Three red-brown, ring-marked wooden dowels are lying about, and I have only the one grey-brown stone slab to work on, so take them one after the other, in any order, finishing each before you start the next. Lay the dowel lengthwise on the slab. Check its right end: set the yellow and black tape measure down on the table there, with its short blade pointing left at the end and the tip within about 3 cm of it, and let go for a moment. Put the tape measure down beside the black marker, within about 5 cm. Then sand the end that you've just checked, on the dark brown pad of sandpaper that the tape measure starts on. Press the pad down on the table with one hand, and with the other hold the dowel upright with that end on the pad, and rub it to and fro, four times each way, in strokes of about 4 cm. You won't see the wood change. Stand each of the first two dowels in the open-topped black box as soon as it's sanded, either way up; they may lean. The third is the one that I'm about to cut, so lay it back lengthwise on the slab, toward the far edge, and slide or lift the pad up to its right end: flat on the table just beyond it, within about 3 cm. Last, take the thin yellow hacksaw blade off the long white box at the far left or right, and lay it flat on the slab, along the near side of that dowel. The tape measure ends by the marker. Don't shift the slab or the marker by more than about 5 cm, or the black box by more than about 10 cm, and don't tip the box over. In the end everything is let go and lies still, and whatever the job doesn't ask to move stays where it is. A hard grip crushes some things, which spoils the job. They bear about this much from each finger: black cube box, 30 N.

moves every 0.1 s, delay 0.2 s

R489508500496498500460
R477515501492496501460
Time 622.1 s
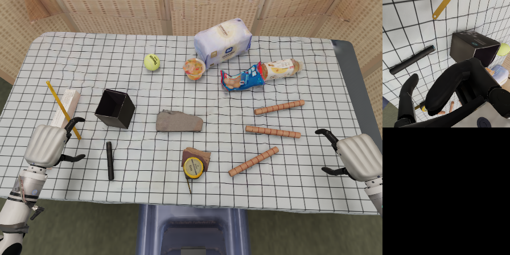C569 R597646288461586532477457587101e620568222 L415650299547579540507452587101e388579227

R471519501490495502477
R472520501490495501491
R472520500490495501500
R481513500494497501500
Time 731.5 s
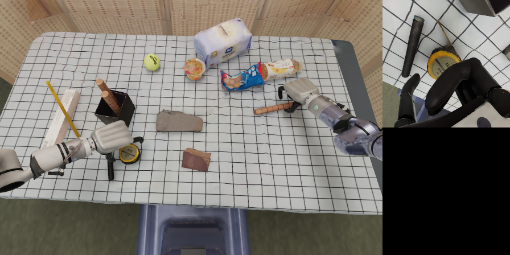C569 R590675342476597494479501598044e597577262 L445670296514597480581500559095e407564265

R498498501
R497499501
R497499501
R498498501
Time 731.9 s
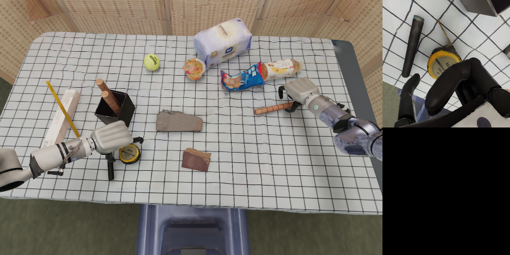C569 R590675343477597494479500598044e597578262 L445670296515597480581500558095e407564265

R498498501
hold
hold
hold
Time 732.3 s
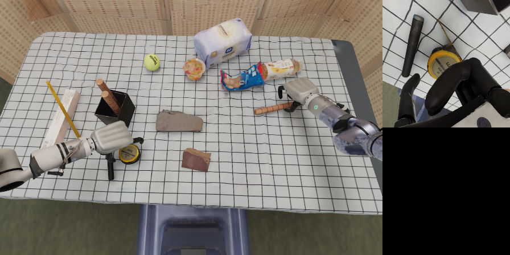C569 R589675343476597495478500598044e596578262 L445670296515597480581500558095e407565265

hold
R501509500 L501511500
R501519500 L501521500500502500500
R500525497 L502524499
R498524497 L501524500
R499514498499499499460 L501514499499500500460
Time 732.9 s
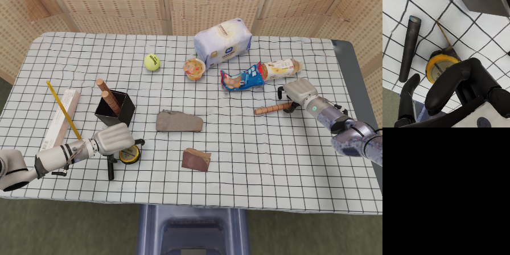C569 R590680343475597495479499598044e594583262 L445676296514597479582500557095e408570265

R498506498499499499460 L501504499500500500460
R500500501500500499481 L500500501500500500460
R500500501500500499482 L500500501500499500460
R500500500500500500482 L500500502500500500460
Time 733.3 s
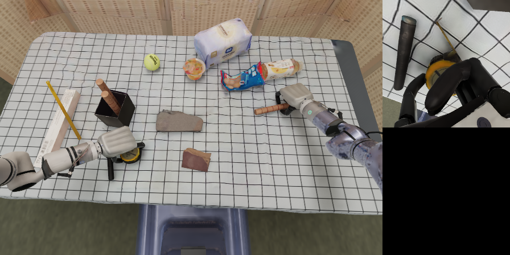C569 R590684343476597495479500598022e591588261 L445680295514597479582501557072e409575264

R500500500500500500482 L500500501500500500460
R500489500 L500491501
R500478500 L500482501
R501470503 L499477503
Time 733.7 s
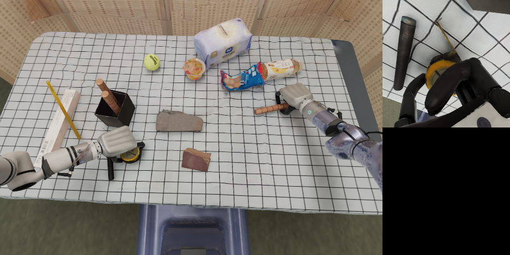C569 R589683342477597494478501598022e592587261 L445680295514597478582501557072e408574264

R502470503 L499477503
R501482502 L499486502
R501493502 L499494503
L499498501
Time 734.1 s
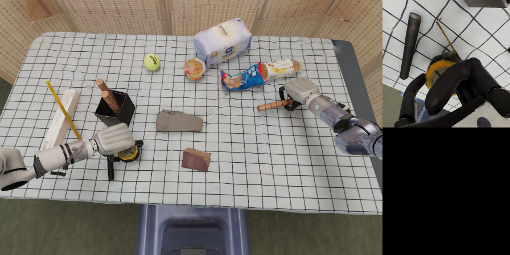C569 R590672343477597495479500598022e597576262 L445672295514597478582501557072e408567265

L500499502
hold
hold
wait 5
R487498499500499500490
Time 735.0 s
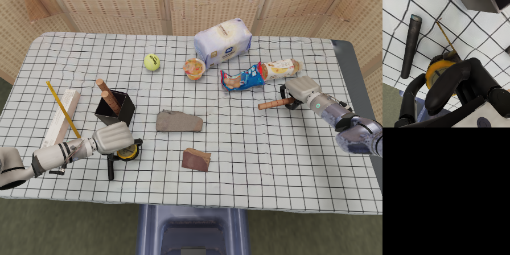C569 R590673343476597495479500598022e598575262 L445671296514597479582501557072e408566266

R475497497500497500490
R466495496500497502490
R466494496500497501490
R465494496500498502490
R465494497500498501490
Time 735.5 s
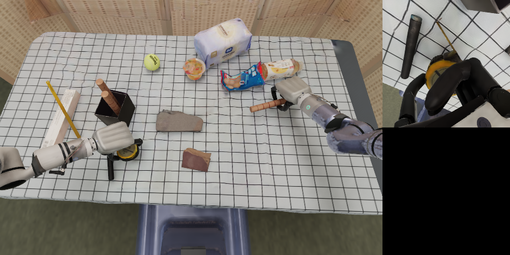C569 R579672341478597494474500597022e597572263 L445671296514597479582501557072e408566266

R465495496500497501490
R465494496500497501490
R481497497
R479497498500498501490
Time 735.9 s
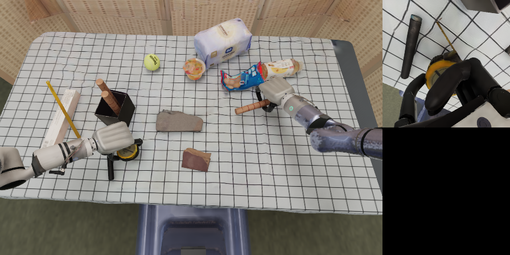C569 R563669338478597492469501595022e594569267 L445671296514597479582501557072e408566266

R472498496500497500490
R462497495500496501490
R478499497
R479499497500498500490
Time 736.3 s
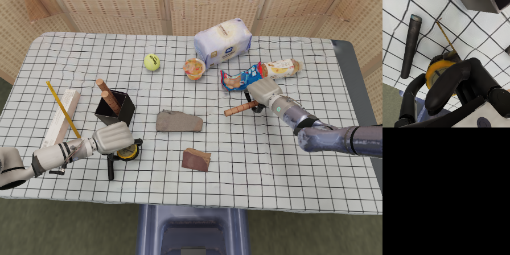C569 R552668337478597491465500594022e589567270 L445671296514597479582501557072e408566266

R471499496
R461499494500497501490
R478500496
R479501496500503500490
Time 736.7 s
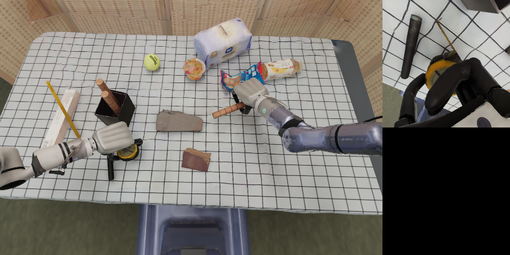C569 R543667335478597491463500593022e584567272 L445671296514597479582501557072e408566266

R471501496500507500490
R461502493499508501490
R478501496500505501490
R477501496500505501490
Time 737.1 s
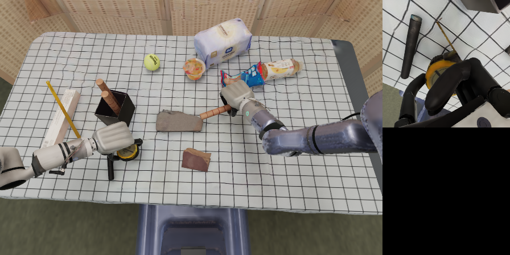C569 R530668333478597492469500595022e574567276 L445671296514597479582501557072e408566266

R471502496500507500490
R460502494500507501490
R478502497500505500490
R479502497500505500490
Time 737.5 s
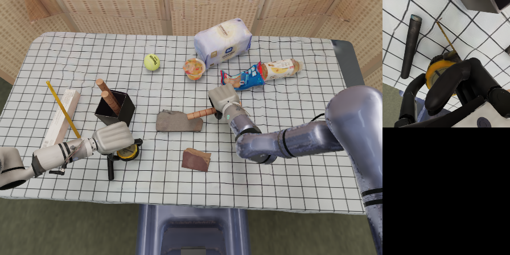C569 R521668331477597494476500597022e564569278 L445671296514597479582501557072e408566266

R472502498501507500490
R461503493500507501490
R477503495500505500490
R478503496500505500490
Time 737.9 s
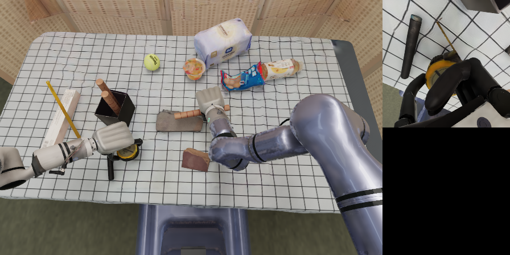C569 R510669330476597496485500599022e552573277 L445671296514597479582501557072e408566266

R472503497501507500490
R464504493500507501490
R472510494499506500490
R478514496500505500490
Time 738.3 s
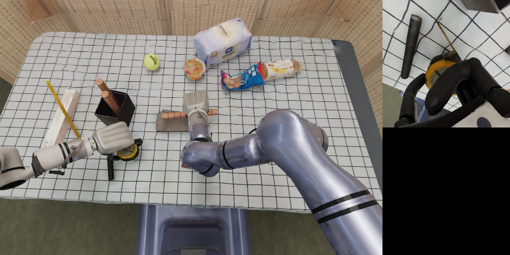C569 R499670328476597499494500600022e540578274 L445671296514597479582501557072e408566266

R486520496
R493523496
R498513498500500500532
R500504499500500500532
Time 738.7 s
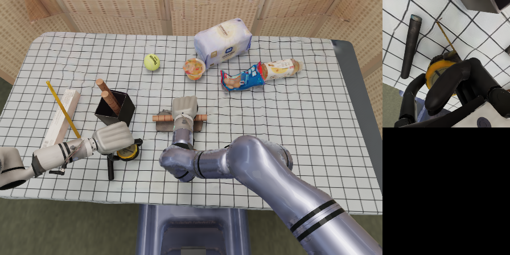C569 R491677327476597500500500600022e530584268 L445671296514597479582501557072e408566266

R501499502501500500521
R501499502501500500506
R501500501
hold
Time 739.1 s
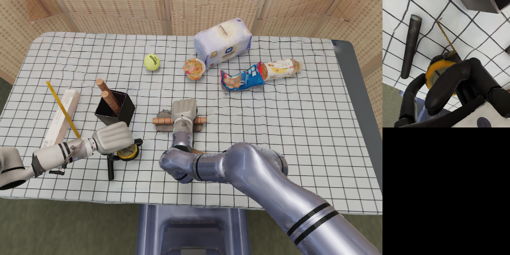C569 R491679327475597500500500600043e530587266 L445671296514597479582501557072e408566266

hold
R501487500
R501474500
R513472500500497501500 L510499501500498500490
R525478495500493501500 L520498502500495500490
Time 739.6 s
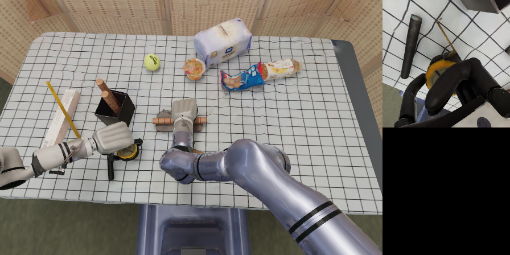C569 R491676326476597500499500600044e531584268 L445671296514597479582501557072e408566266

R530483496500494500500 L523497502500495499490
R530487496501493500500 L526498502500494499490
R531491494501492501500 L532498503500493500490
R534494493500492500500e533483507 L538497502499492499490
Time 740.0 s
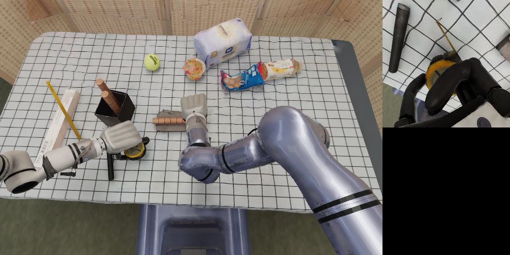C569 R500667324474597497491500600044e542574275 L452671297515597480579500562072e410565267

R522495497500495500500e520488504 L526498500498495499490
R522496496500494500500 L526498500498495499490
R526496492500492501500 L531498503500494500490
R535496492500492500500 L541497501499493498490
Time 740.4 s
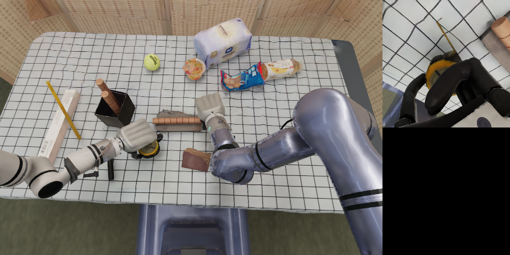C569 R511665322474596495481500598044e554568278 L464670298517597482572500569072e413564269

R522497495500494500500 L528499499499495499490
R522498495500495500500 L528498499499495499490
R526498491500493501500 L532498502499493500490
R535499491500493501500 L541496501499493498490
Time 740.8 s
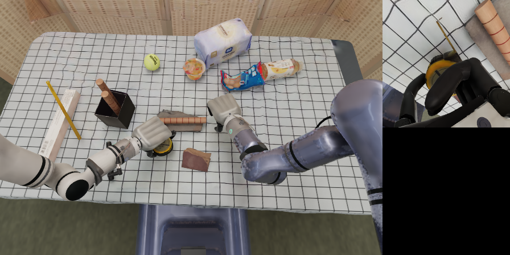C569 R521663319473596492471500596044e567565278 L476670300518597484566500575072e418567272

R523499494500495500500 L529498500499496498490
R523500493 L528498500500495499490
R526500491 L532498503500493500490
R534501491 L542497501499493498490
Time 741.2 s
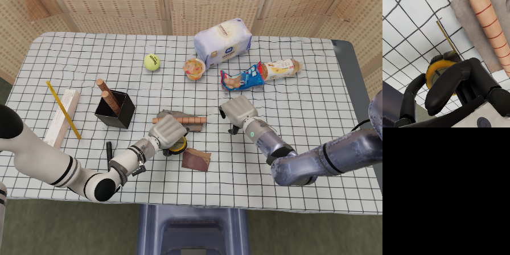C569 R532663316473596491464499593044e578562275 L488669301520597485559500581072e427570275

R522500494 L528498501500496499490
R521501493 L527499502500498500490
R526501491 L531499505500498500490
R534503490 L540497505500498499490
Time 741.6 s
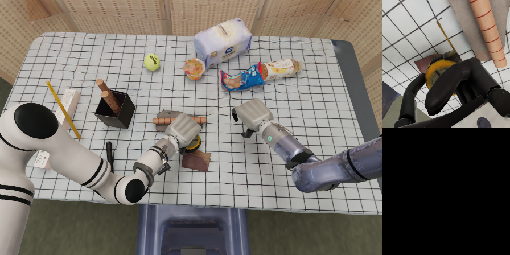C569 R543663314473596491464499593044e586561272 L500668303521597487551501586072e438574277

R523502493 L527499503
R522502494500500498500 L527500503500502499490
R526502493 L531501506500503500490
R533504492 L538499507500504500490
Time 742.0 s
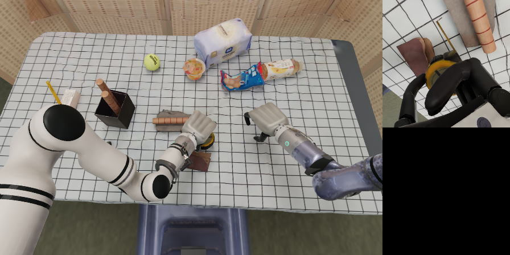C569 R553664310473596490464500593044e593560268 L512668305522597487549500587072e448575278

R523503494 L527499504500504499490
R516502495 L526500505500504499490
R515501496 L531502508500504500490
R520502495 L538500509500505500490
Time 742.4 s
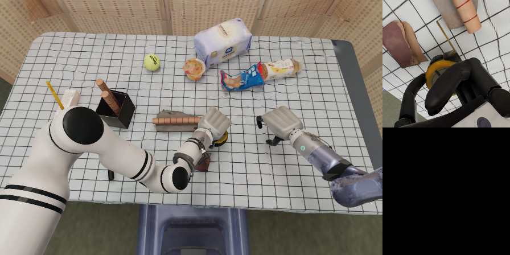C569 R563665308474596490464500593044e598560264 L524668308521597486553500585072e456575277

R514501497 L526501505500503500490
R506501499 L514508508
L508515512500501500490
L507515512
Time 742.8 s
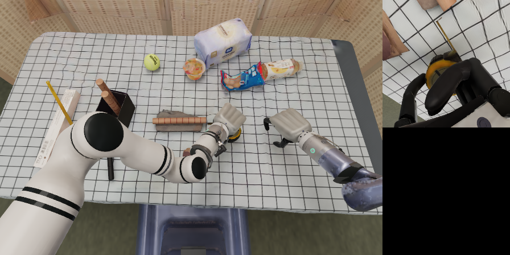C569 R569665306474596490464500593044e600560262 L535669312521597485556500583072e463576275

L505513509
L504509506500502500490
L502508504
L500508503
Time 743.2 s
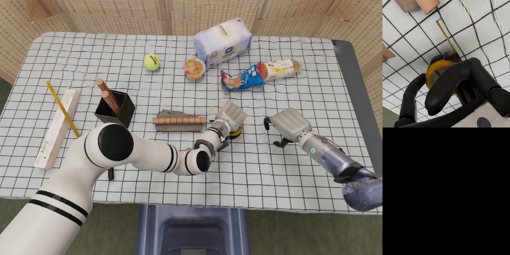C569 R569665307474596490464500593044e600560262 L537675317521597485557500582072e466582273

L499508501
L499507501
L499507501
L499507501e505502497
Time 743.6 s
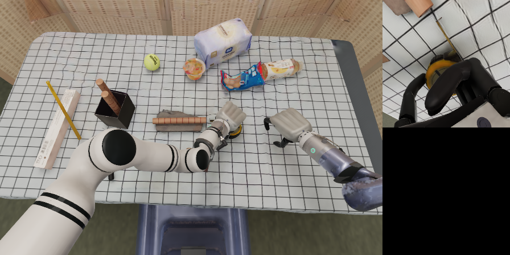C569 R569665307474596490464500593044e600560262 L537678318521597485558500582072e466584272

L500506501e505501497
L500502501501501501533
L500500500500500500533
L500500500500500500523
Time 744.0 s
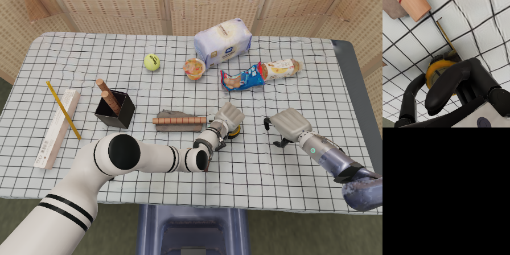C569 R569665307474596490464500593044e600560262 L537680318521597485558500582073e467585271

L501501499500501500506
hold
hold
hold
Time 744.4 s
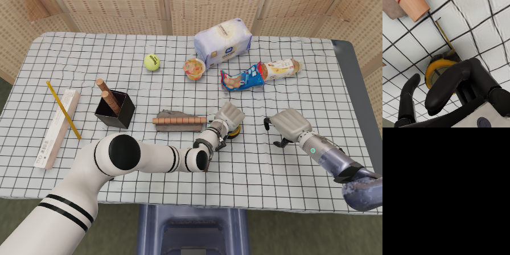C569 R569665307474596490464500593044e600560262 L537680319521597485558500582094e467585271

hold
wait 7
L500500500500500500460
L500500500500500500460
L500500500500500500460
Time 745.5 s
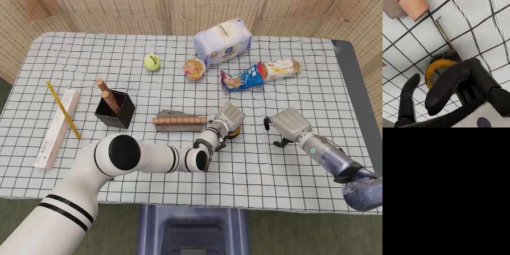C569 R569665307474596490464500593044e600560262 L537680318521597485558500581085e467586270

L500500500500500500460
L500500500500500500460
L500500500500500500460
L501487494
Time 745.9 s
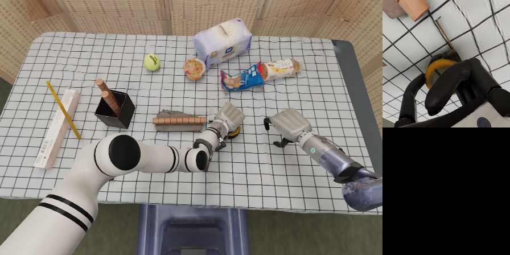C569 R569665307474596490464500593044e600560262 L537680318521597485558500581071e467585271

L503474488
L490468484501498500490
L474469480501496500490
L465482485500495500490
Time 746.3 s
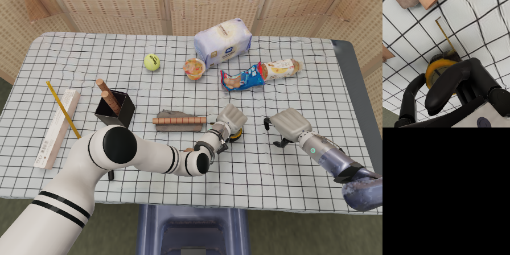C569 R569665307474596490464500593044e600560262 L536673313521597485558500582071e465580274

L464492493501495500490
L463496496501496500490
L476497496
L475498498501497500490
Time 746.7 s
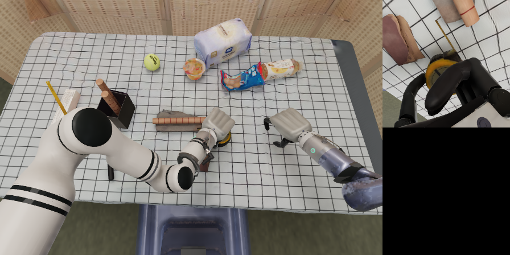C569 R569665307474596490464500593044e600560262 L524669307522597486553501585072e458575277

L470498496501496500490
L462499495501496501490
L475498497
L475499498500501500490
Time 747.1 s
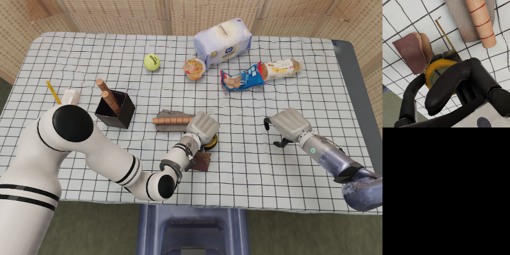C569 R569665307474596490464500593044e600560262 L510668304522597487549501587072e448574278

L470498496500505499490
L461500497501506501490
L473500499501504501490
L474500499501505500490
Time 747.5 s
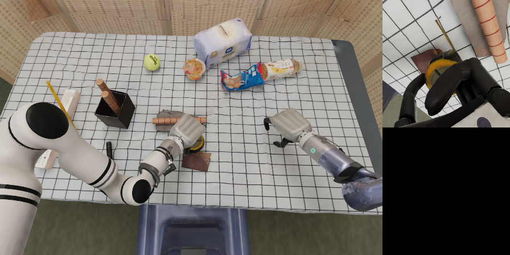C569 R569665307474596490464500593044e600560262 L500669302522596486553500585072e440573278

L469499496501507500490
L460502497500507501490
L473500499500505500490
L472500501501506501490
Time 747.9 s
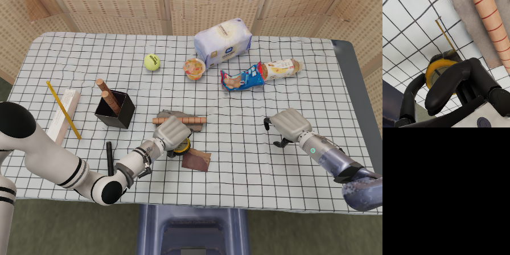C569 R569665307474596490464500593044e600560262 L489669299521596484560500580072e429570276

L469500498501507500490
L459502499502507502490
L472501500502505502490
L472501500501506501490
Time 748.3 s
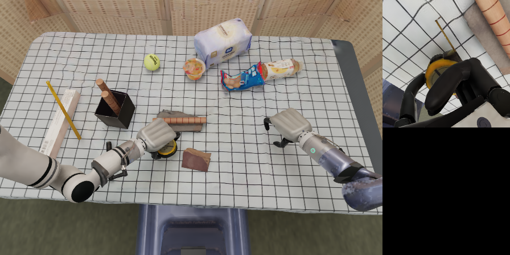C569 R569665307474596490464500593044e600560262 L477670298520596482567500574072e419567272

L469500497500507500490
L459502499502508502490
L473500500502505501490
L473501500502506501490
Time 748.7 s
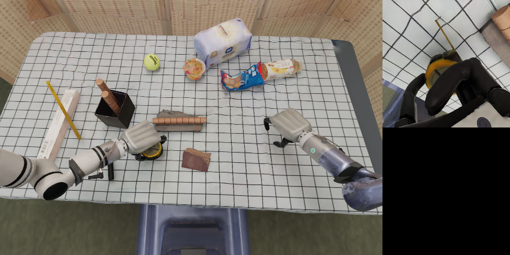C569 R569665307474596490464500593044e600560262 L463671296518596479575501566072e412565269

L470501497501508499490
L462503498502508501490
L471508499501506501490
L479515499501505501490
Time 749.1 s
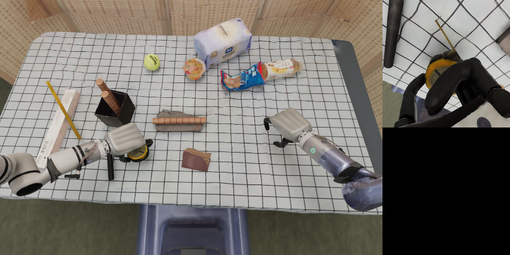C569 R569665307474596490464500593044e600560262 L450672294515596478581500559072e409566266

L490520498501503500490
L496522499
L501513499500501499534
L501503500500501499534
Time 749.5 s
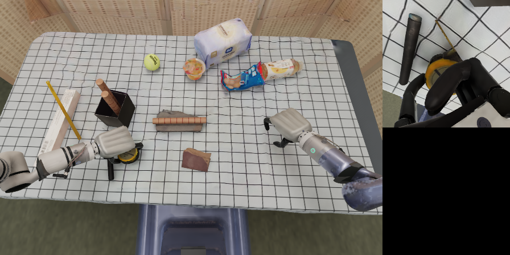C569 R569665307474596490464500593044e600560262 L444678294514597479583501556072e408572264

L501500500500500500524
L500500499500500500506
hold
hold
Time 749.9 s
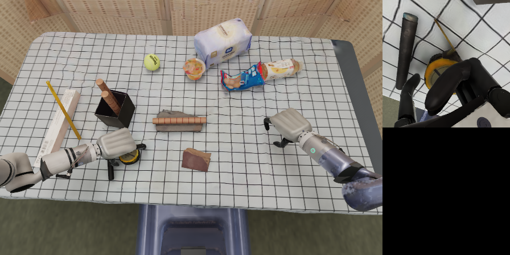C569 R569665307474596490464500593044e600560262 L445680294514597478583500555095e408575264

hold
L500486500
L500471500
L507470509500494499460
